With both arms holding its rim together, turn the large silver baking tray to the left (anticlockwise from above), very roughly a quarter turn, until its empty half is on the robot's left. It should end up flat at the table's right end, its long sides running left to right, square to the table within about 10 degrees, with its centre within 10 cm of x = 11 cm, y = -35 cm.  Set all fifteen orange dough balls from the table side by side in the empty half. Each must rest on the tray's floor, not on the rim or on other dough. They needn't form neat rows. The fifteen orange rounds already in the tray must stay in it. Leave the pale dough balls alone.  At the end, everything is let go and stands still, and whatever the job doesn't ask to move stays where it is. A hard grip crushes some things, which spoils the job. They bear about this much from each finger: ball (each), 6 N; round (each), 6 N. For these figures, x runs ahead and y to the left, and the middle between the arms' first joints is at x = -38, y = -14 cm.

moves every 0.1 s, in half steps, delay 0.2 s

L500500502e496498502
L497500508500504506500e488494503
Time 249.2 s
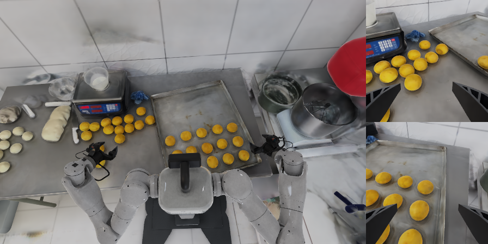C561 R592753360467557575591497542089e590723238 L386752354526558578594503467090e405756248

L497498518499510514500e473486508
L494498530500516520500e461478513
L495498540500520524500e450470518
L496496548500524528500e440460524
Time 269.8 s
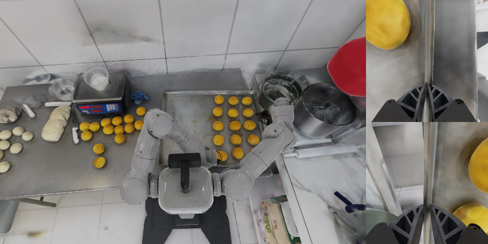C561 R622792420488595530401487500007e596695338 L524792335510598515500515401007e465670344

R496484526506496500493 L522498502500496496493e494532524
R496484524506496500493 L522498500498496496494
R494486522 L520498500
R494486522 L518498499500496496493
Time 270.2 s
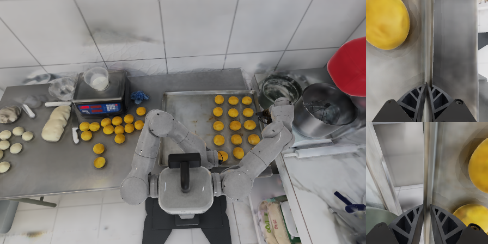C561 R623793421487594530401487499007e595696339 L526793335510598515500515401007e465673346

R494486522 L518496501e497522514
R495484520 L518496501e493528517
R495484520506498502493 L518496499
R495484520506498502493 L518496501
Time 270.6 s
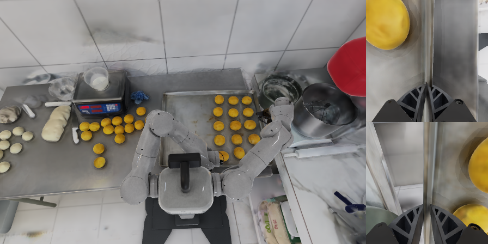C561 R623793422487594530401487498007e595697340 L527793335509598516501516401007e466676348

R495486520 L516496501500496498493
R494484522 L518496501
R494484522504496502493 L516496503e497520512
R494484522504496502493 L516496503e493524514
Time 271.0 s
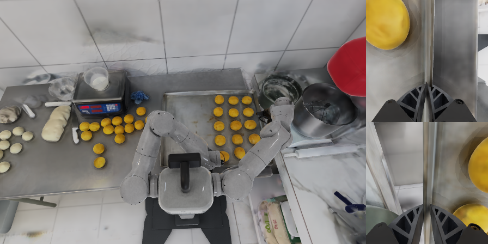C561 R624794422487594531401487498007e595699340 L528793334509598515502515401007e466678349

R495484520 L516496503
R495486520 L516496501
R495486520 L516496501500496496493
R493484517 L514496501
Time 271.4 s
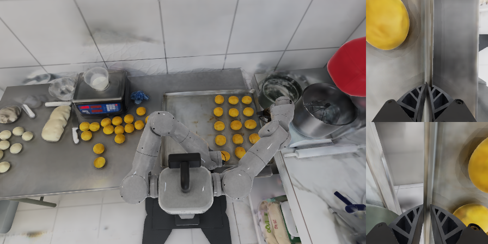C561 R624794423486594530401486497007e594700342 L529794334509598516503515401007e466681350

R493484516 L512496501e498510506
R493484516 L512494503e496510506
R493484516 L510494503
R493484516 L510494503
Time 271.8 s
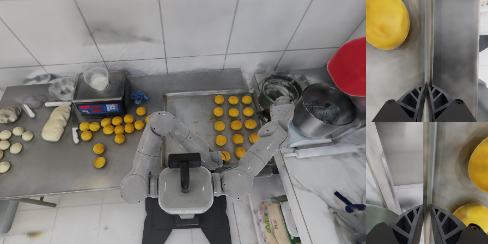C561 R624794423486594530401486496007e594701342 L530794334509598516503516401007e466682350

R493484516 L510494503
R493482516506498502493 L510494505
R493484516 L508494505
R493484516 L508496505
R493486516 L508496503
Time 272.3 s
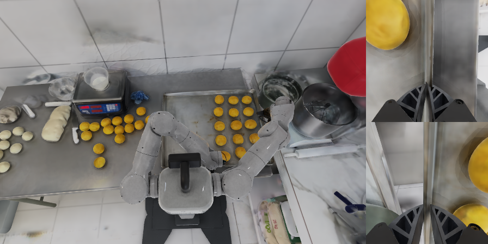C561 R624794424486594530401487496007e594701342 L530794334509598515504515401007e466682351

R493488516 L508498503
R493490516 L508500505
R491490515 L508502505502500498493
R491488515 L506502504
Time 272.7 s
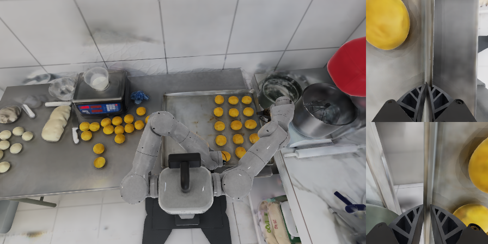C561 R625794424486594531401486496007e594701342 L530794334509598515504515401007e466683351

R491490515 L506502504
R491490515506500504493 L506502504
R491492513506500504493 L506502504502498500493
R491494513 L504502502
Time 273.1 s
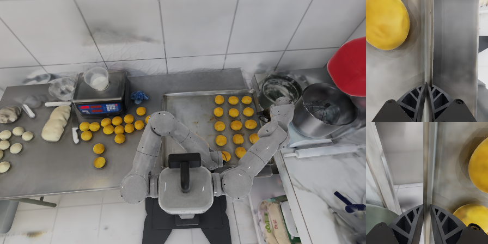C561 R625795424486594531401486496007e594702342 L530794334509598516504515401007e466683351

R491494511 L504502502
R491494509 L502502504e500510504
R491496509 L502504502e500512504
R491498509 L502504502
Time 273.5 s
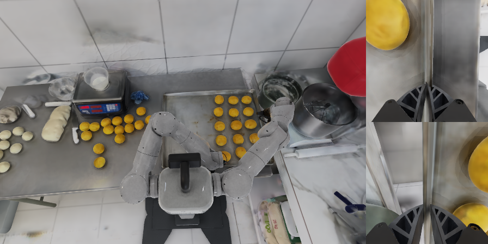C561 R625795424485593532401486496007e594703342 L531795334509598516504516401007e467683351

R500500500500500500493 L500500500
R500500500
hold
hold
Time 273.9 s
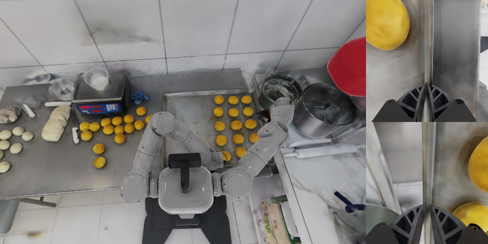C561 R625795425485593533401485496007e594703342 L531795334509598516504516401007e467684351

R500500500500500500522 L500500500500500500523
R500498500500500500522 L500500500500500500523
R498498502500500500517 L498500500500500500517
R498496502
R505462492 L496468494
R512428479 L499434490
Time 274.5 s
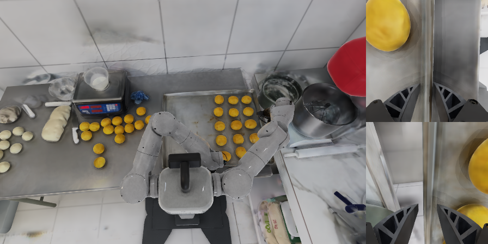C561 R625795424485593532401486496028e594702341 L532795334510598516505516401029e466684351

R513408459502502500540 L485424507500500500540
R507408440502500502540 L468434526502500500540
R493412427502500504540 L451440538502500500540e433436483
R486418423502502502527e513414409 L443440544500500500521e424430476
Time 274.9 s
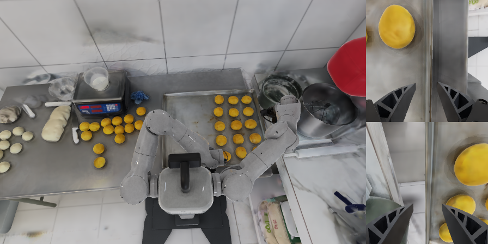C561 R627781418486594532401486496052e597690334 L529783334509598516504516401053e461677350

R485452455502500502515e500446450 L461462537504500500509
R497484486500500500505 L487486517
L496500500
hold
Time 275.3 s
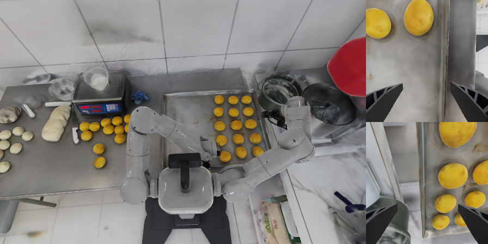C561 R625768407485593533401486496089e600677320 L521774340510598516504516401083e450668347

hold
L495500518500494500500e492500501
L487498565498478494500e470500504
L470494632497458488500e437504507
L435494692497440484500e409510507
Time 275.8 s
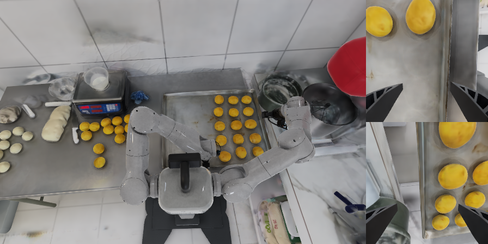C561 R625768407485593533401485496089e600677320 L520774343510598516508516402083e447668347

L389498726496426480500e389516504
L330508736496420480500e378522495
L275520724497420482500e373530486
L235534685499422486500e377536477
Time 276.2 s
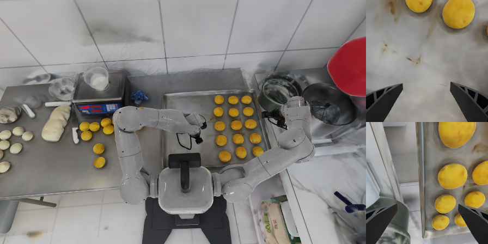C561 R625768407485593533401485496089e600677320 L504774382514597519550509414083e430670348

L221544633499428490500e388538469
L241550579497440492500e406536467
L291544538498456494500e430530469
L369530512498474498500e457518479
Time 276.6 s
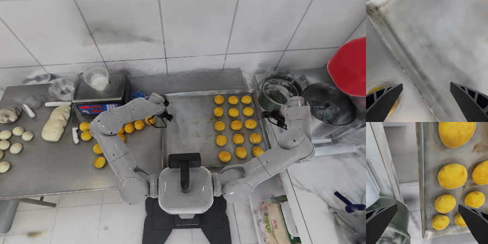C561 R625768407485593533401485496089e600677320 L452780416513596525587502450083e407676343

L446514502498488500500e484508493
L490504499
hold
hold
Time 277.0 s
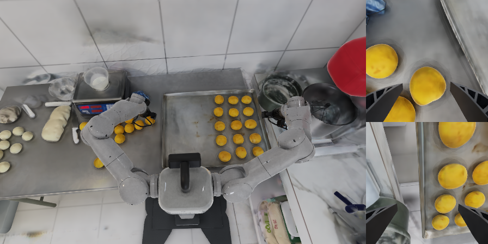C561 R625768407485593533401485496089e600677320 L429785420510596526594500465083e399679340

hold
L500526498e501512508
L498572494e504532520
L499586490e506538525
L499554488e505524514
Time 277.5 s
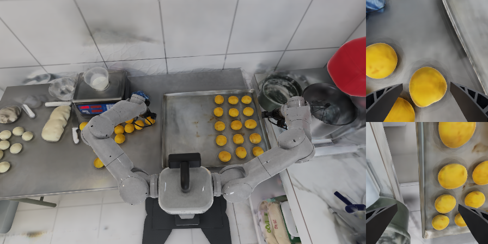C561 R625768407485593533401485496089e600677320 L429789420510596527594500465083e399681340

L500516498
hold
hold
hold
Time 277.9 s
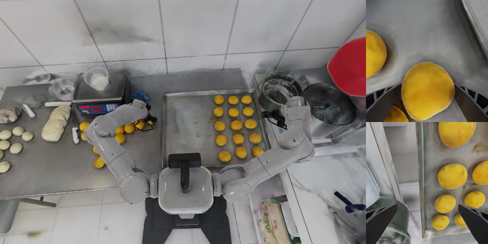C561 R625768407485593533401485496089e600677320 L429797418510596525594500466083e400685343

hold
L502498500500500500486
L500498500500500500486
L500498500500500500492
hold
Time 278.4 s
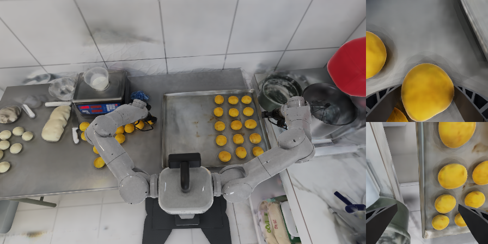C561 R625768407485593533401485496089e600677320 L429797419510596526594500465074e400685343

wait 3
L500474500500500500495
L500448500500500500495
L508426499
L517420493502500498508
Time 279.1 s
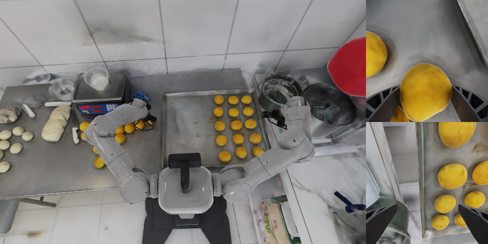C561 R625768407485593533401485496089e600677320 L429794418510596525594500465070e400683342

L512448497
L504480504
hold
hold
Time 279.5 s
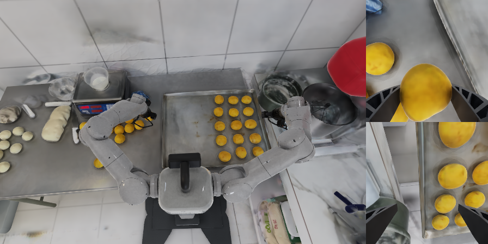C561 R625768407485593533401485496089e600677320 L431783417510596526594500465070e399677338

hold
L530500496500510502500e510500507
L612502482500536504500e538496527
L718504452500570506500e576496550
L799512398498598506500e607500564
L693512418498564504500e573504540
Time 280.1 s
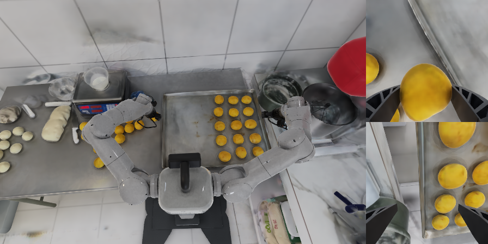C561 R625768407485593533401485496089e600677320 L446782415512596524586502449070e403677341

L696516378496570502500e582510536
L743514316498596500500e611516542
L682512343494570498500e584514530
L632510345496560498500e575518520
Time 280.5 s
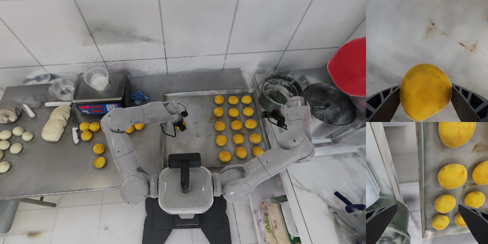C561 R625768407485593533401485496089e600677320 L493784393521597514544504410070e420678350

L633502334498566494500e579520516
L611502338492556493500e569518513
L541502435498522498500e530510504
L509500487
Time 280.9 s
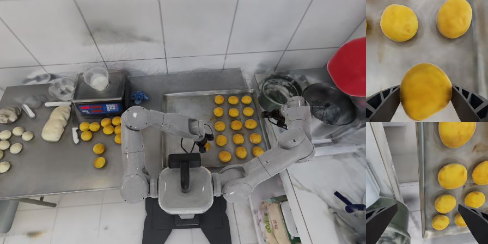C561 R625768407485593533401485496089e600677320 L524785360527596500498500400070e437681355

hold
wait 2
L502512498
L504524498
L504532498e524498498
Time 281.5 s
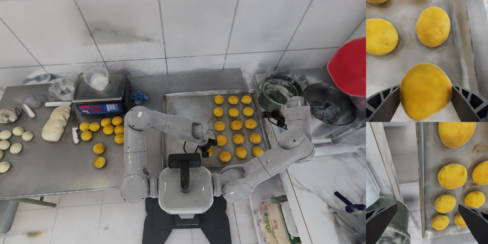C561 R625768407485593533401485496089e600677320 L527785355528596498493500400070e440682355

L502530498e526492496
L498528502
L500528502
L502526500
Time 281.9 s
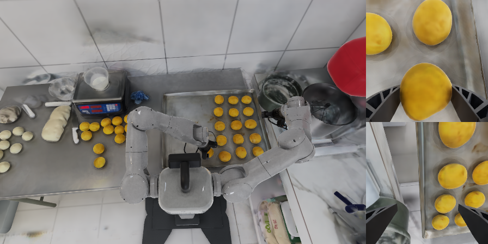C561 R625768407485593533401485496089e600677320 L527791355528596498492500400070e444682355

L502520498
L502516500e514498497
L500510500498500500514e514492495
L498504502500500500512
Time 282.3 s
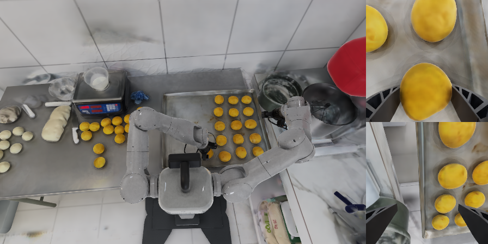C561 R625768407485593533401485496089e600677320 L527795354528596498492500400070e445684356

L500474504502500500506
L500448500
L493434510
L483434515
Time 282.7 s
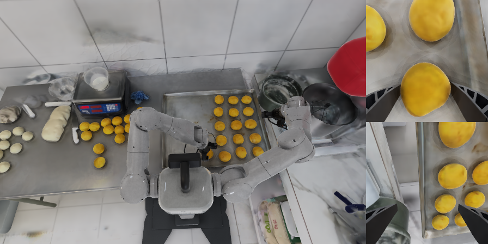C561 R625768407485593533401485496089e600677320 L527793354527596497492499400081e446681355

L487460513
L497484508
hold
hold
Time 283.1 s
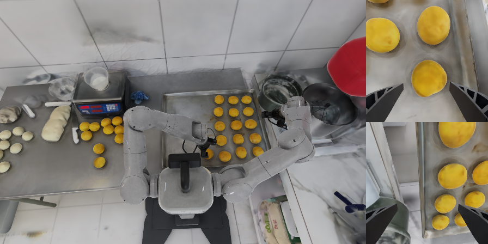C561 R625768407485593533401485496089e600677320 L525783356528596498492500400081e441675352

L490498521500496498500e490500499
L466494574500486496500e466498497
L427490643505474492500e436496493
L375484695509464491500e409494487
L311482716509458493500e390498476
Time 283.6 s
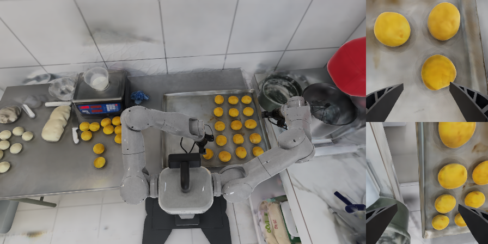C561 R625768407485593533401485496089e600677320 L519782369531595500500500400081e434675351

L252484706508454497500e378502465
L335492616504470498500e424504476
L315498584502472500500e424508468
L244506571498472502500e405514455
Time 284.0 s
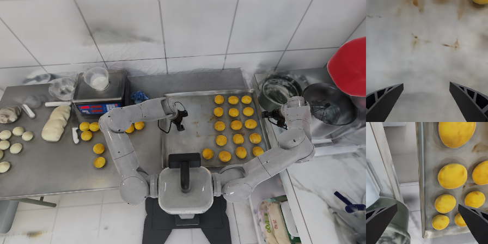C561 R625768407485593533401485496089e600677320 L484780403532594512524504403081e416675347

L299506553500474504500e430512465
L321512513496478504500e441514463
L292520486492480503500e433518455
L281526475492474505500e433522453
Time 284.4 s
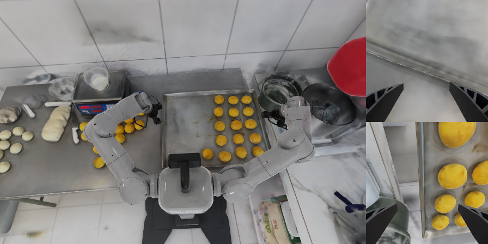C561 R625768407485593533401485496089e600677320 L445781414528595515539503408081e402677340

L374518472494486502500e462514469
L451506488e485506489
L488500499
hold
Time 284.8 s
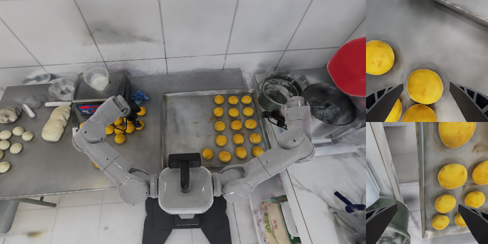C561 R625768407485593533401485496089e600677320 L412785409524596513549500413081e392680333

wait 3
L500524500e501512508
L500570496e502534520
L503586488e502540524
L505554486e503524516
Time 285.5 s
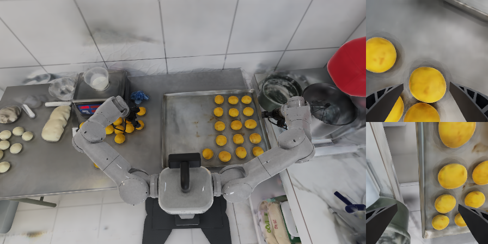C561 R625768407485593533401485496089e600677320 L411789410524596515549501413081e392681334

L504516496
hold
hold
hold
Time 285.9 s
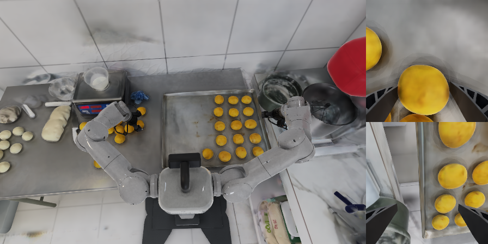C561 R625768407485593533401485496089e600677320 L411797409524596514549500413081e392685336

hold
hold
L500500500500500500488
L500498500500500500488
L500500500500500500493
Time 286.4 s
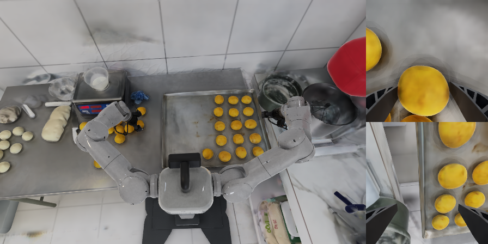C561 R625768407485593533401485496089e600677320 L412797409524596514549500413079e392685336

hold
hold
hold
L500474500500500500495
